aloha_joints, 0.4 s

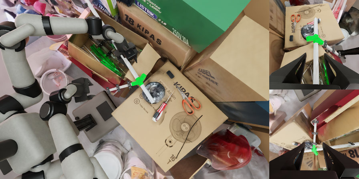R joints 34 166 119 -135 46 31 -77, 282 58 242, 32 -13 -94, 37 93 0, 53. L joints 43 158 63 -93 95 0 -63, 524 60 237, -3 -71 -70, -100 5 -1, 53. Camera 422 -115 904, 6 8 -99, 82 -57 0
[0.744, 2.757, 1.106, -1.617, 1.657, -0.002, -1.094, 0.59, 0.589, 2.892, 2.081, -2.364, 0.807, 0.546, -1.337, 0.59]

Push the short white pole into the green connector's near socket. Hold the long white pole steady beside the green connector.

done
